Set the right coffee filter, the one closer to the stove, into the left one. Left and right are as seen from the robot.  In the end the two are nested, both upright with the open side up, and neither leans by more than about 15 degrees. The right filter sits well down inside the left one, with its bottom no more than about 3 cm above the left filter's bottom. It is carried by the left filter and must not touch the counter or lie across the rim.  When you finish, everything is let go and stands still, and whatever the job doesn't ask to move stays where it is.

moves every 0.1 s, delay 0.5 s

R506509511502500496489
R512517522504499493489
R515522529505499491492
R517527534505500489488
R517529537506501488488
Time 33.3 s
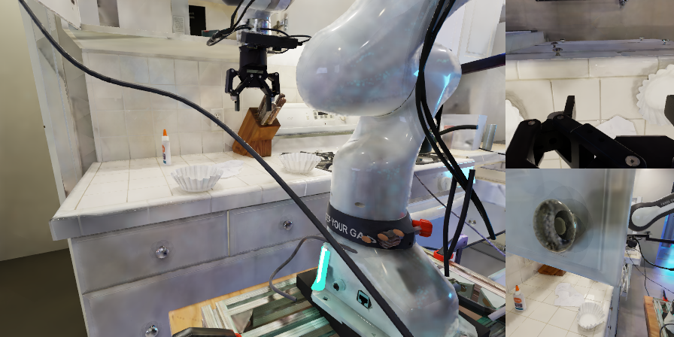C514 R501506426499600496408498461087e554411326

R518529540507501487489
R513522533505501490500
R512521534505501490487
R513521538506501489487
R515523542507500488487
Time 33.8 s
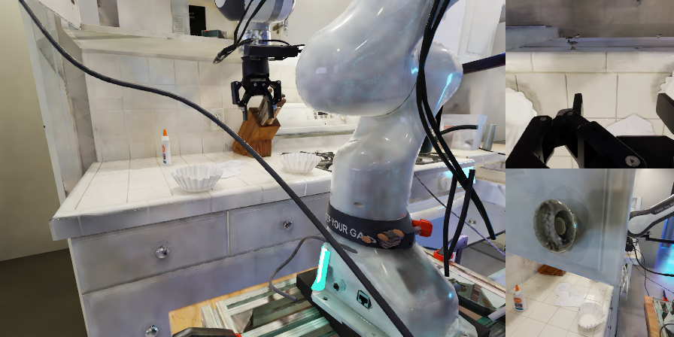C514 R506513434509600501409508459065e551409331

R511519535505500490500
R511521536505501490488
R512521539506501490488
R513522540507501489490
R510520536506501491500
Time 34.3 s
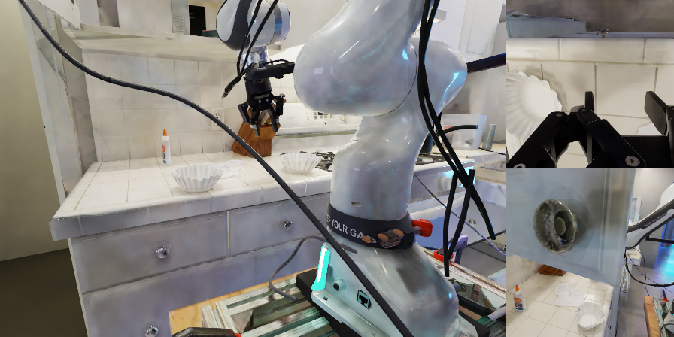C514 R513523445522597508412523460051e545408341

R508518532505501492489
R506514529504500494489
R505511526504500495492
R504509523504500496500
R503507520504501496500
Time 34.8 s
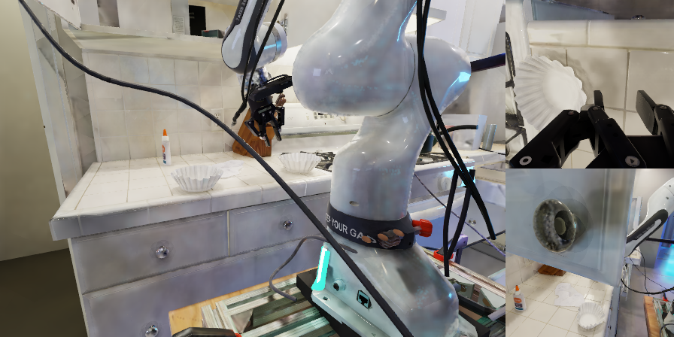C514 R518531455534593514416537461039e541409353

R502506518504501497500
R502505517503501497500
R502505516503501497500
R503505516503501497500
R502504515503501498500
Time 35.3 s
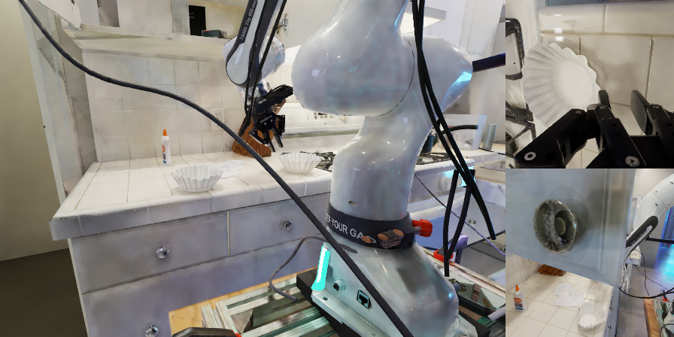C514 R521536462540590517419544461028e538410362

R501502512503501498500
R500500510
R500499509
R500499508
R500499508
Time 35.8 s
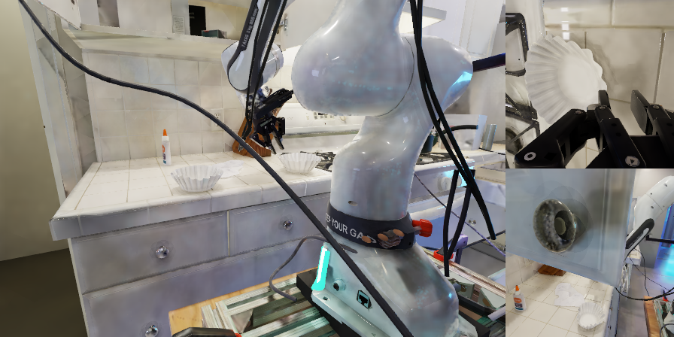C514 R522538465543588518420547462028e537411365

R499499507
R499500505
R499501502
R500501500
hold
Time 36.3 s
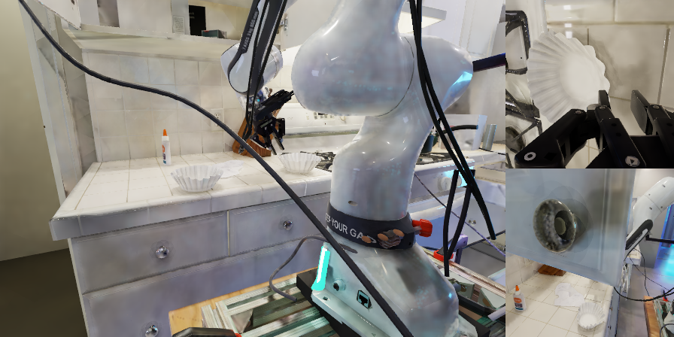C514 R522538466544588519420548463028e537412366

hold
hold
hold
R505508502
R509516504
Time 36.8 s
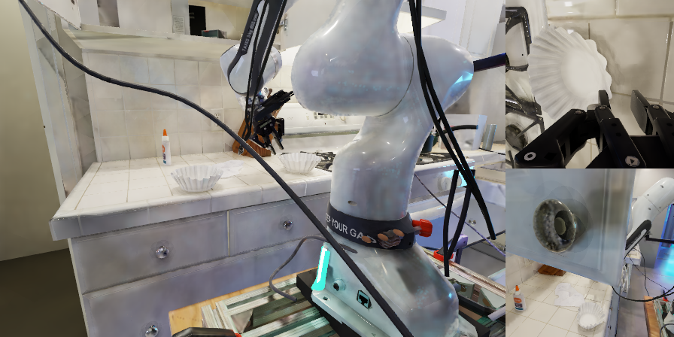C514 R522538467544587520420549464028e537412368

R512522506500499501500
R510520505
R509519503
R507515502
R506513502
R506512502
R506511502
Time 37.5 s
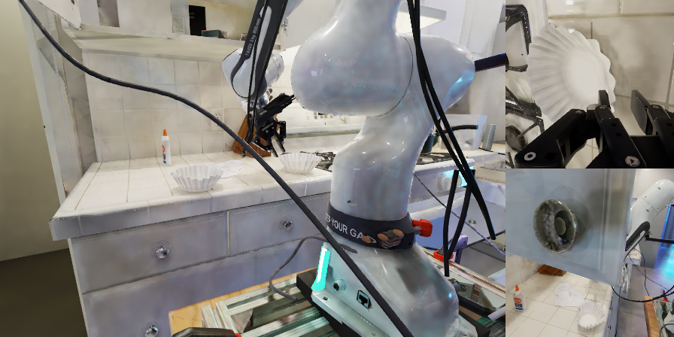C514 R525542469544587520421549464028e537413370

R506511502
R506510502
R505509502
R504506502
R502504501
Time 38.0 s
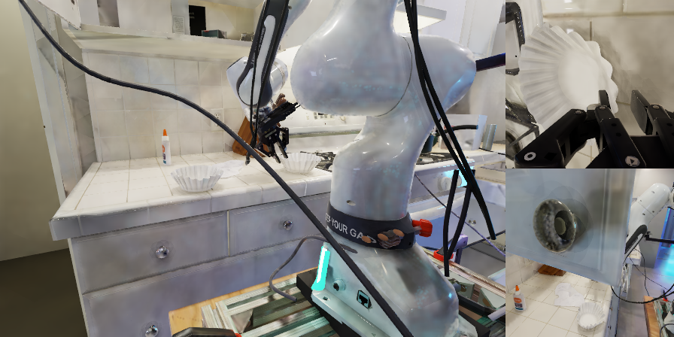C514 R527547470544587520421549463028e537414374

R502502501
R501501501
R501501501
R502501501
hold
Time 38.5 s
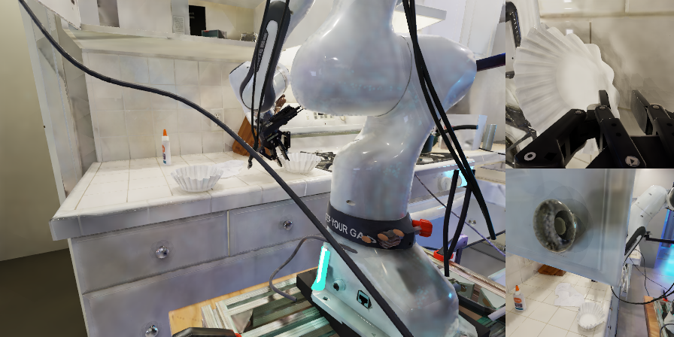C514 R528550470544587520421548463028e537415376

hold
hold
R498500499
R498500499
hold
hold
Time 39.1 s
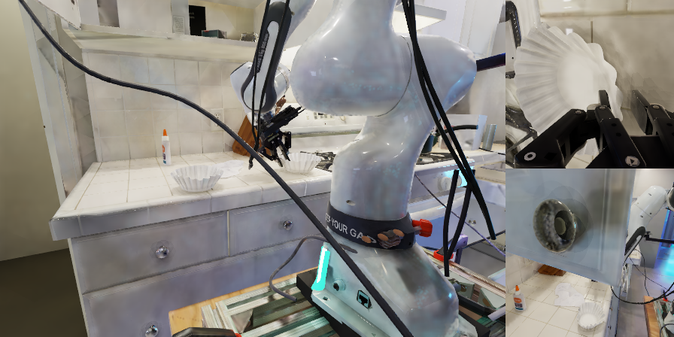C514 R529550471544588520420548464028e537415376

hold
hold
hold
hold
R500499499499500500472
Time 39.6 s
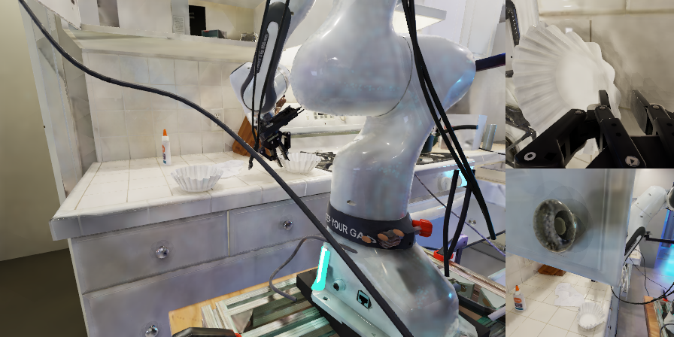C514 R528550471544588521420548463028e537415376

R500499499499500500472
R500499499499500500475
R500498499499500500485
R500498499499500500495
R500499498
R492484492499495500500
R485469486499490500500
R475454477499484500499
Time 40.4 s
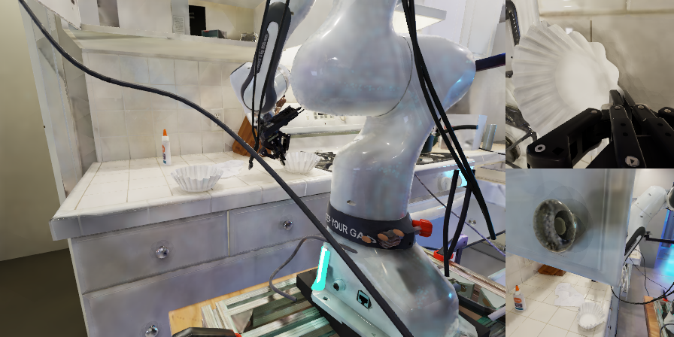C514 R528550471544588521420548464001e537415376

R470442468500481499499
R470447462500482499499
R472457458500484498499
R475469459500486498499
R474481460499487498499
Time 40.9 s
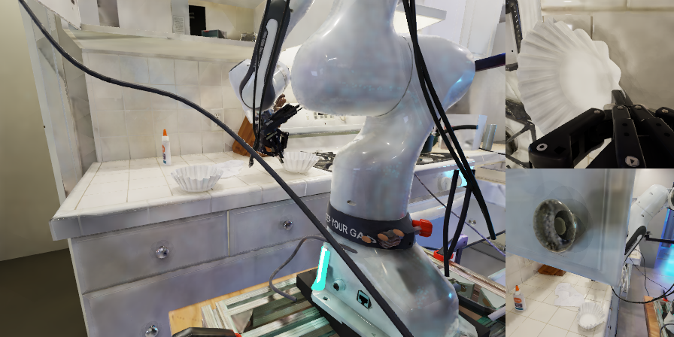C514 R524546470541588523423547457001e537414371

R473488461499488499499
R472492462499489499499
R471494463499489499499
R470494464500489499499
R471494465500489499499
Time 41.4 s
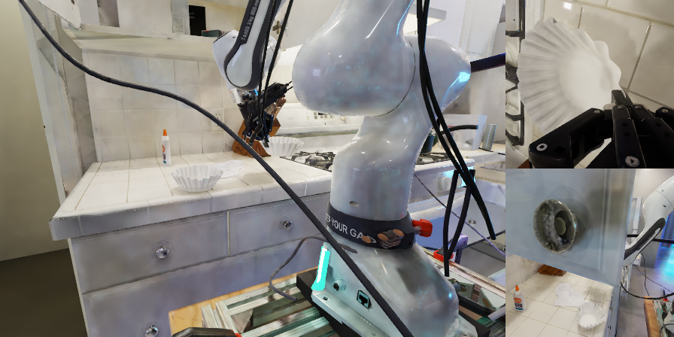C514 R510532459535588532433548443001e539409355

R470493465500489499499
R470493466500489499499
R470493467500489499499
R470494467500489499499
R470494466500489499499
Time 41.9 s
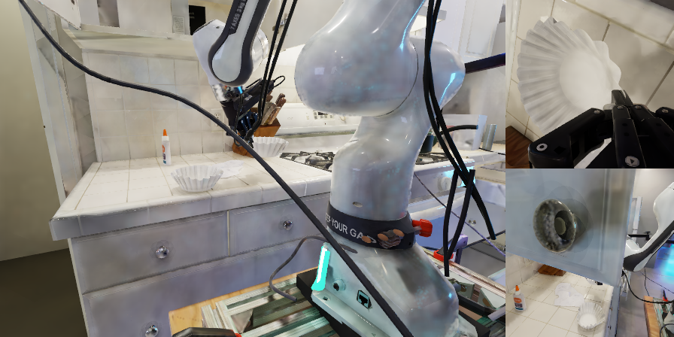C514 R497531446531588536442548434001e540408347

R471494467500490498499
R471494467500490498499
R473494469501490498499
R476494472501491498499
R482494478501493498499
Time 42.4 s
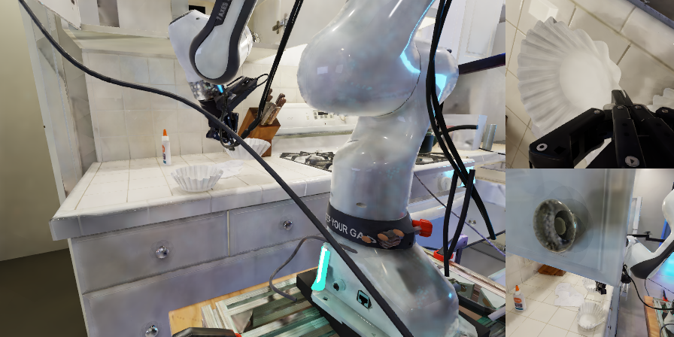C514 R483531434525588540451547427001e540408342

R487494482501495499499
R489494486501496499499
R491494488501497499499
R492494489
R493493491500498499499
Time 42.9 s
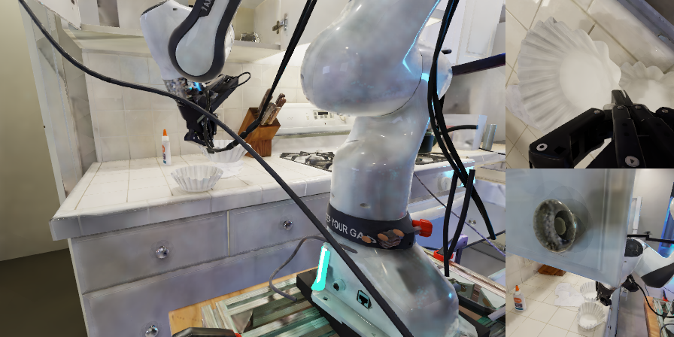C514 R470531423520588543462548421001e539408340

R494493492
R494493493501498499499
R494493494
R494493495
R496493497
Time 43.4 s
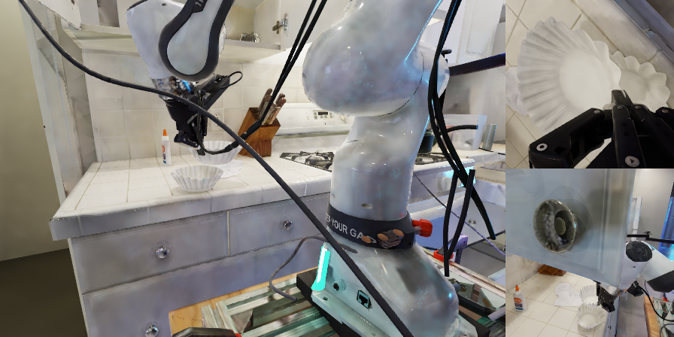C514 R466531418518588544466547419001e539408339

R498493498
R499493499
R500494500
R500494500
R500494500
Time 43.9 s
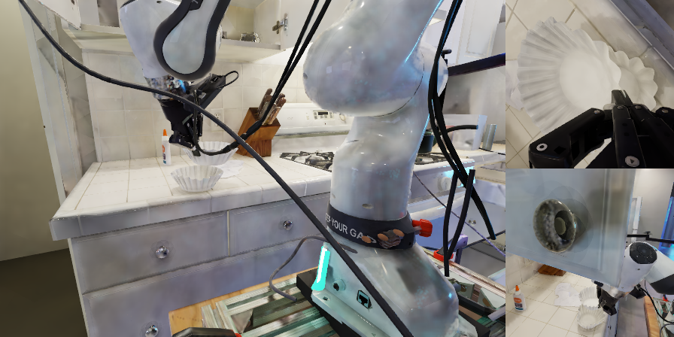C514 R463531416516588544468547418001e539408339

R500494500
R500496500
R501497500
hold
hold
hold
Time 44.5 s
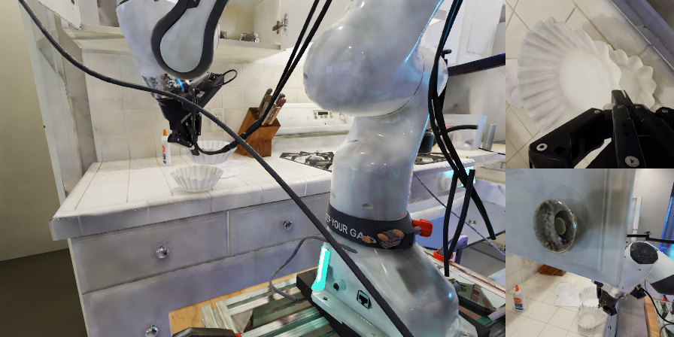C514 R463530416517588545468548418001e539408339

hold
hold
hold
hold
hold
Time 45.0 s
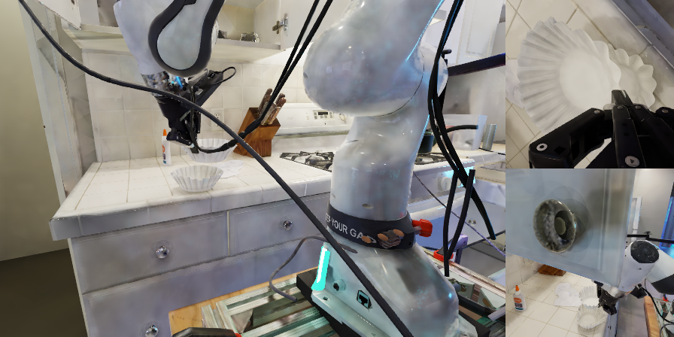C514 R463529416518587545468548419001e539408339

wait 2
R493511496500499498499
R487519493501500497499
R483525492501500497499
R484521497
R485521502
R487519505
R489519506501501499499
R489518505
R489517505
R490513505
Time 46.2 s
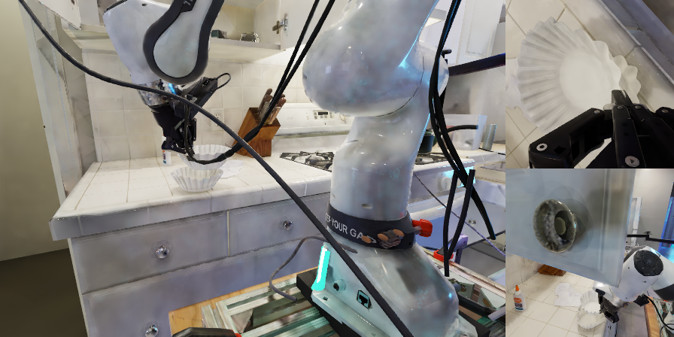C514 R460535412520587545469549419001e536409342

R490512505
R491512505
R492513505
R492513505
R492511505
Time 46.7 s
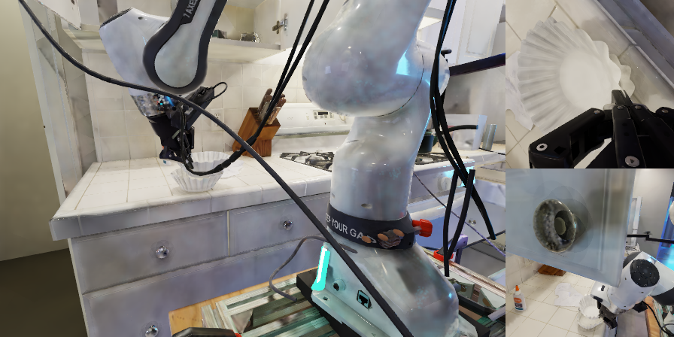C514 R460540412521587545469549419001e532409346

R491508505
R491507505
R491506504
R492506503
R494505502
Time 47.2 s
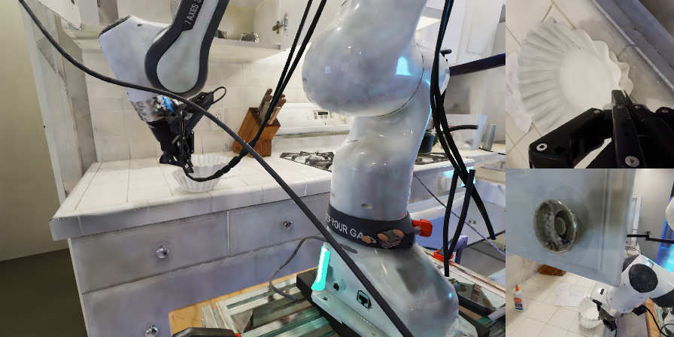C514 R460542412522587545469550419001e530410349

R496503501
R498501500
hold
hold
hold
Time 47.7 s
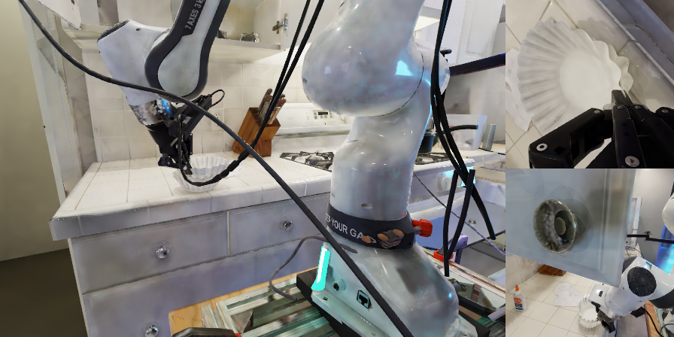C514 R458543413522586546469551419001e529410351

hold
hold
R502499500
R502499500
R502499500
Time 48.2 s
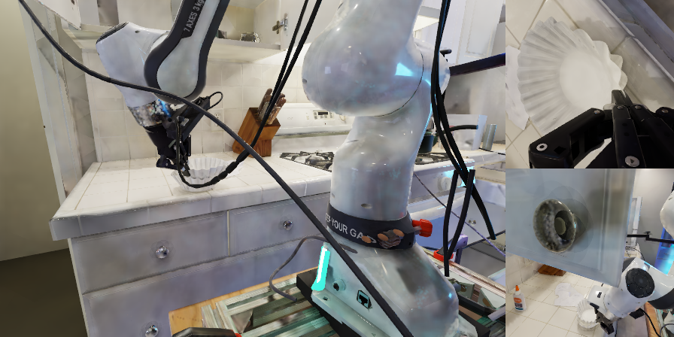C514 R457544413521587546469550419001e528410352

R502499500
R502499500500500499517
R502498500500500499517
R500489495500500499520
R497480490500500499510
R496469488500500499530
R497460485500499498527
R500453487500499498540
R501449490500499497540
R503462492499499497540
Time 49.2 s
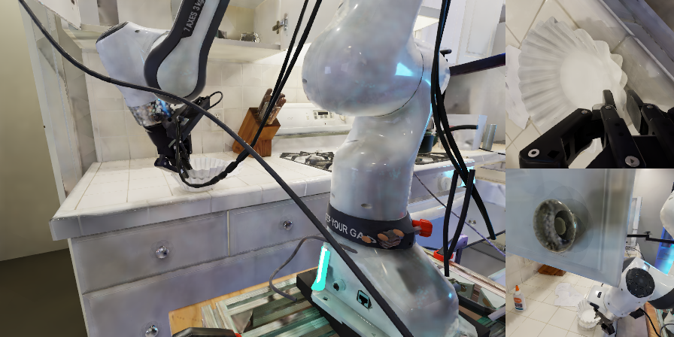C514 R456543413520587546468550419023e529410350

R503476493499499497533
R503489493498500496524
R504497493497500496515
R503499493497500496506
R502499493497500497500
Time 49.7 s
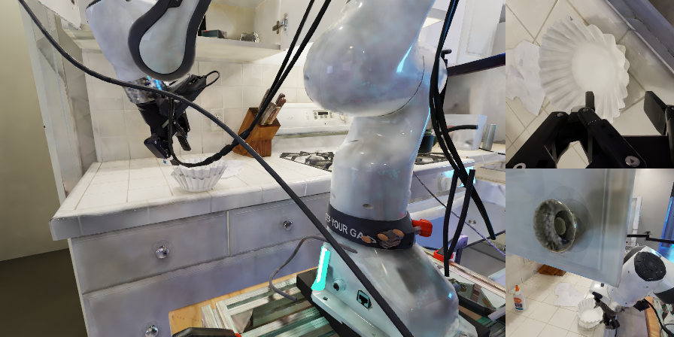C514 R455529411519586547468551420063e534409342

R501498494498500497500
R499498497
R498498499
R498499500
hold
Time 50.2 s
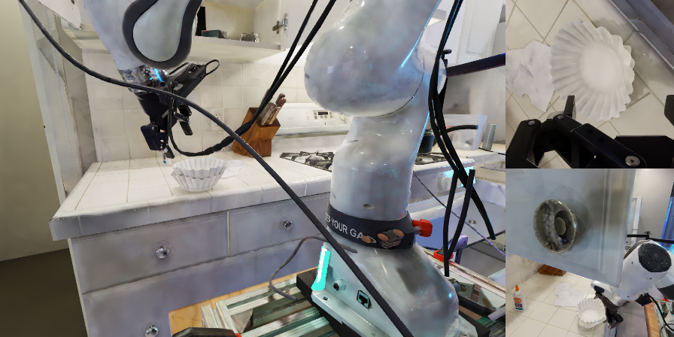C514 R456527410520586547469551420087e537409339

hold
hold
hold
hold
hold
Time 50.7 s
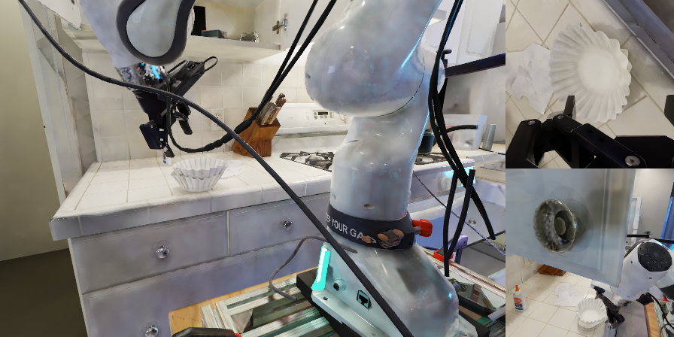C514 R456526409521586546470551420087e537409339

hold
hold
hold
hold
hold
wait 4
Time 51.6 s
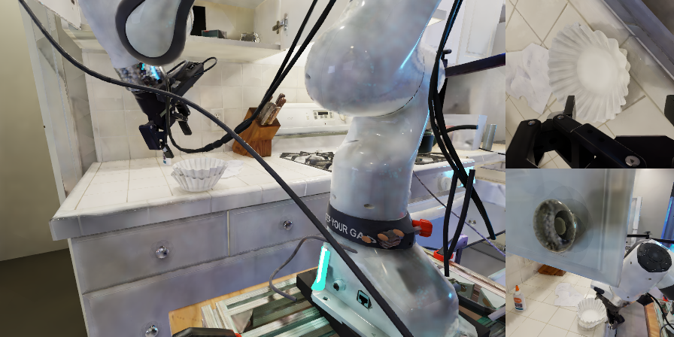C514 R455526409522586546470551419087e536409340

hold
hold
hold
hold
hold
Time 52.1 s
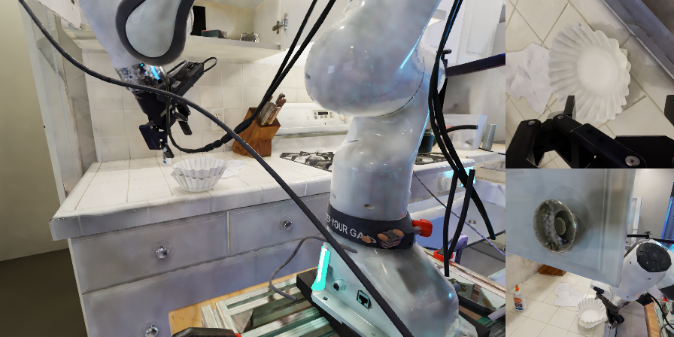C514 R455526409522586546470551419087e536409340

hold
hold
hold
hold
hold
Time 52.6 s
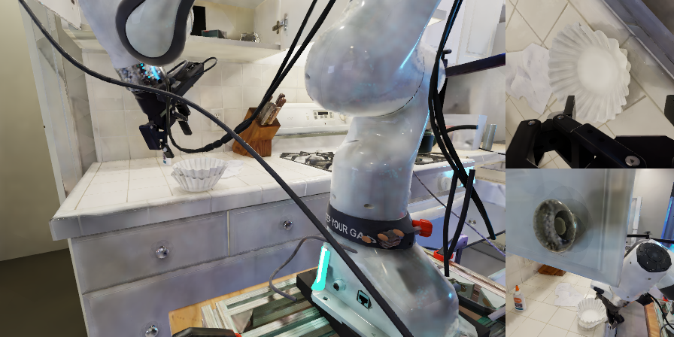C514 R455526409522586546470551419087e536409340

done
